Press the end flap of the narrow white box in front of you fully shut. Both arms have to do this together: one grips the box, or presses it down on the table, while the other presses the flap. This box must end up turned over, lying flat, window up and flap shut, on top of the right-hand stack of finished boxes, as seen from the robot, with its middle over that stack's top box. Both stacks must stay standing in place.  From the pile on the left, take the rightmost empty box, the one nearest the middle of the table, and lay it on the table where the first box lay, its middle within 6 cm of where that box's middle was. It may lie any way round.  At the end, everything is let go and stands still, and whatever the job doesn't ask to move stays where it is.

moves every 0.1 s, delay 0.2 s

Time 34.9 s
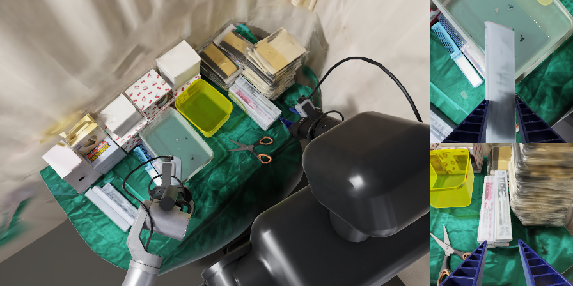C576 R557755340444561556571500570045e654703273 L472762281504591542600500490037e453685192

L551500503501526500490
L550501503500526500490
L545510505500526500490
L540518508500526500490
L530533509499523500490
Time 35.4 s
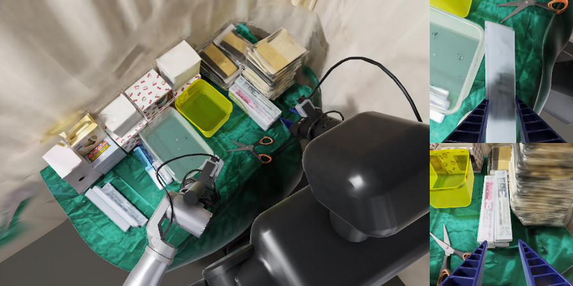C576 R557755340444561556571500570045e654703273 L497763282523590536583501445037e453691202

L524542512500522500490
L515540509499516500490
L510533506499511500490
L504523503500506500490
L501516501e508509501
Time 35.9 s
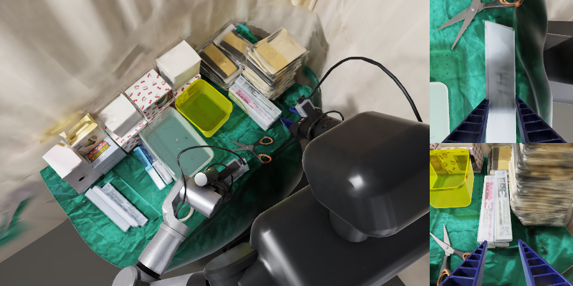C576 R557755340444561556571500570045e654703273 L509781287534590526559501419037e457701213

L500510500e506507499
L500506500
L499503500500500500522
L500501500500500500522
L500501499499500500515
